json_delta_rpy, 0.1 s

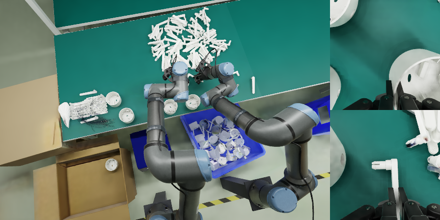R 796 -107 30, 34 36 -87, 73 -68 0, 7. L 721 32 74, 5 -5 -100, 70 -71 7, 5. Camera 287 215 1231, 26 -6 -96, -21 -98 0

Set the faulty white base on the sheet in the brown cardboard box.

{"right": {"grip": 0.00}, "left": {"position": {"x": -10.9, "y": 23.8, "z": 15.0}, "rotation": {"roll": 0.0, "pitch": 0.1, "yaw": -1.4}, "grip": 0.01}}
